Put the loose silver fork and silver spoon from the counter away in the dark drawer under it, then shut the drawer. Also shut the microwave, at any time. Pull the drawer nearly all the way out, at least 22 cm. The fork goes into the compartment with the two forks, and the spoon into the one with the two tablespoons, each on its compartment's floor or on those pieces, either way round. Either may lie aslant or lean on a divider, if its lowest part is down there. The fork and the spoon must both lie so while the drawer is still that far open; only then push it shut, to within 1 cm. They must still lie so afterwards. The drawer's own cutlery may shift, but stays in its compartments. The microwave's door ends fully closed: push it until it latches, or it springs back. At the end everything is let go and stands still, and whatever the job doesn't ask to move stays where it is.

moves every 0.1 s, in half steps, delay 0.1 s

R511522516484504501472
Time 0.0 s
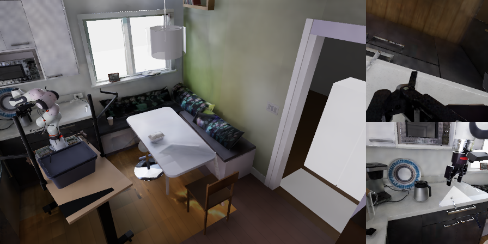C531 R060819807492599509436502423087e173736751

R522542533470508503472
R532560549456512505460
R534568557450512506460
R530572560449516510469
R524572561452518514479
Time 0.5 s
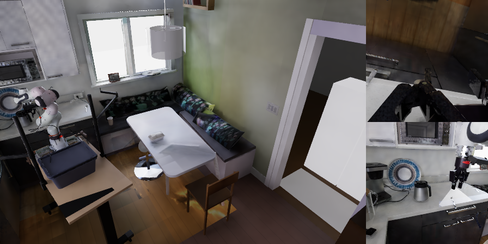C531 R066827813491599490431487429050e170734756

R513550542467512511489
R513550544470514513500
R513550544468516515500
R510538537474512514500
R516546546475516518500
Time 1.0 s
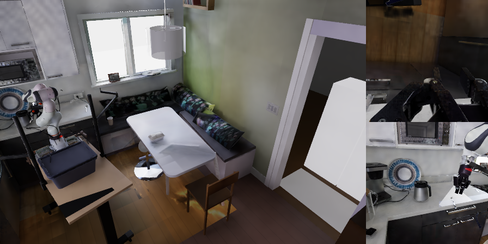C531 R071838822482593468425466443034e163729766

R517550552473522521500
R511538543481518517500
R518546550479520518500
R519552556477524520500
R514540546483520517500
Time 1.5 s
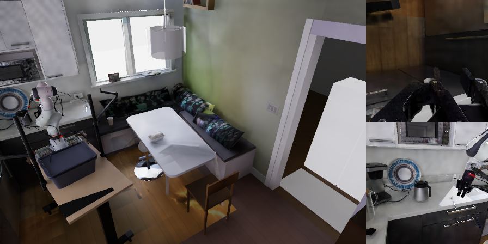C531 R075846829468584457423451460034e157727775

R520546558483524519500
R519550564485528519500
R513540555488522516500
R520548560488526516500
R523552565487530518500
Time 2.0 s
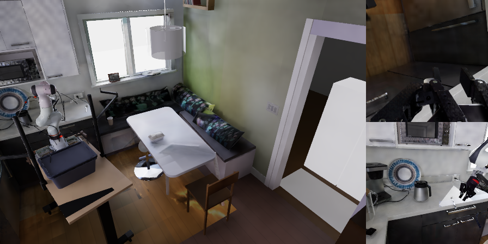C531 R080854836452575454424438479034e149726785

R517540554490524516500
R524546559490526516500
R525550563491532518500
R519538552492526515500
R528546556492528515500
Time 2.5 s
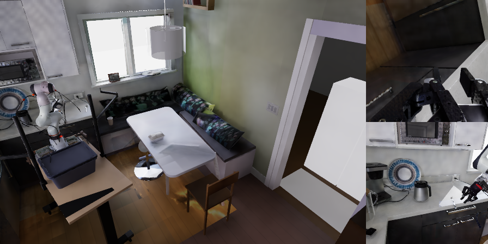C531 R084863845436566460428430499034e141727796

R529550562493532517500
R521538553496526515500
R528548558496530513500
R531552562498536512500
R523540551500528510500
